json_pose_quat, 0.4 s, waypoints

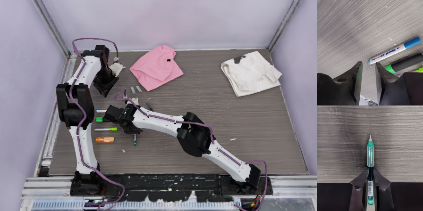R 252 157 17, 44 1 -90, 4 -100 1, 9. L 419 305 78, 10 0 -100, -62 -79 -6, 21. Camera -159 15 966, 49 3 -87, 0 -100 -3
{"right": {"position": [0.252, 0.157, 0.017], "rotation": [0.001, -0.974, -0.020, -0.225], "gripper": 0.009}, "left": {"position": [0.419, 0.305, 0.078], "rotation": [0.015, -0.944, 0.327, -0.045], "gripper": 0.021}}

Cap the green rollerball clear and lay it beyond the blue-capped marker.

{"right": {"position": [0.241, 0.144, 0.063], "rotation": [0.038, -0.989, -0.107, -0.100], "gripper": 0.000}, "left": {"position": [0.436, 0.266, 0.074], "rotation": [0.020, -0.988, 0.140, -0.053], "gripper": 0.020}}
